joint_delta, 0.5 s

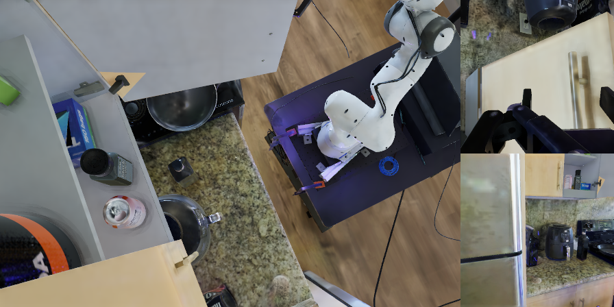R joints 23 -65 -42 -98 2 95 -44, 248 -283 633, 79 41 -45, -45 89 3, 72. Camera 540 116 1469, -8 -17 -98, -90 44 0

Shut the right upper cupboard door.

R707565389681499416414501
